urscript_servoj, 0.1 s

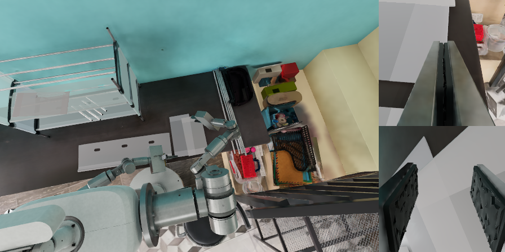R joints 111 -90 -29 -69 25 95 -20, 458 -429 30, 45 55 -70, -43 -55 -72, 35. L joints -85 -112 151 -59 -36 28 57, 229 -253 18, -1 -87 -49, -100 -2 5, 0. Camera 70 -319 1260, 27 -5 -96, -20 -98 0
servoj([1.9379, -1.5788, -0.5020, -1.2109, 0.4292, 1.6541, -0.3483]) # right
rq_move(159) # right
servoj([-1.4909, -1.9522, 2.6334, -1.0349, -0.6322, 0.4849, 0.9890]) # left
rq_move(255) # left

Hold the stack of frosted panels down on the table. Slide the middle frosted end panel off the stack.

servoj([1.9181, -1.5663, -0.4927, -1.2227, 0.4410, 1.6732, -0.3583]) # right
rq_move(157) # right
servoj([-1.4911, -1.9523, 2.6331, -1.0335, -0.6356, 0.4833, 0.9890]) # left
